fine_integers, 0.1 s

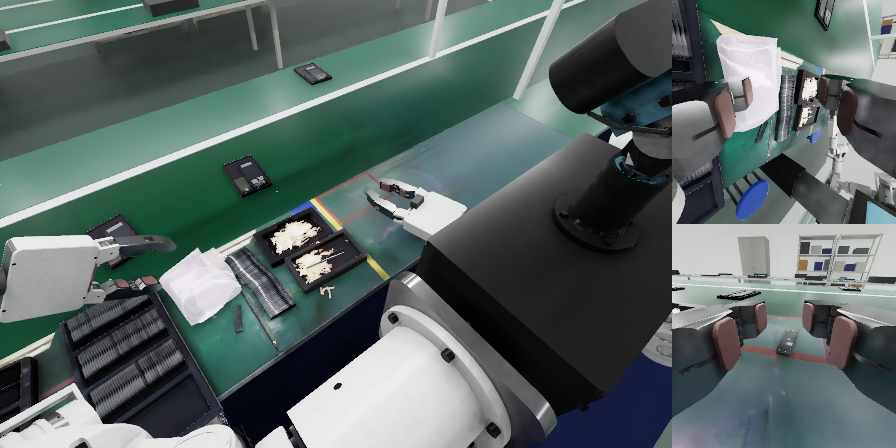R 549 -261 53, 98 19 -11, 20 -98 0, 57. L 590 396 151, 15 -73 -66, 11 -65 75, 101. Camera -24 318 832, 52 -38 -76, -59 -81 -1
54915,-26101,5297,-22356,-2255,-20084,5735,59016,39614,15141,22896,2079,1084,10148

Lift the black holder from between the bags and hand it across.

55088,-26451,3611,-22771,-1462,-20220,5598,58752,39694,14605,22895,2148,1001,10142
